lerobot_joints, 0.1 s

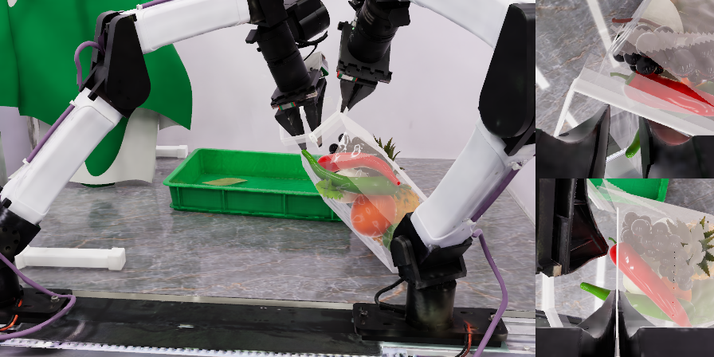R joints 29 57 73 -63 8 27, 215 -190 270, 66 22 -72, 8 -97 -22, 1. L joints -55 135 146 -77 6 -43, 260 -135 193, 15 -39 -91, -25 -90 35, 22. Camera -733 -149 489, 93 8 -35, 9 -100 0
{"right_j1.pos": 28.9, "right_j2.pos": 57.3, "right_j3.pos": 72.8, "right_j4.pos": -62.5, "right_j5.pos": 7.8, "right_j6.pos": 27.1, "right_grip.pos": 2, "left_j1.pos": -54.7, "left_j2.pos": 134.6, "left_j3.pos": 146.1, "left_j4.pos": -77.2, "left_j5.pos": 5.5, "left_j6.pos": -43.1, "left_grip.pos": 26}

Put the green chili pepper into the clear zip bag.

{"right_j1.pos": 28.9, "right_j2.pos": 57.2, "right_j3.pos": 72.6, "right_j4.pos": -59.9, "right_j5.pos": 7.1, "right_j6.pos": 27.7, "right_grip.pos": 0, "left_j1.pos": -52.9, "left_j2.pos": 127.2, "left_j3.pos": 140.6, "left_j4.pos": -77.6, "left_j5.pos": 12.9, "left_j6.pos": -42.4, "left_grip.pos": 26}
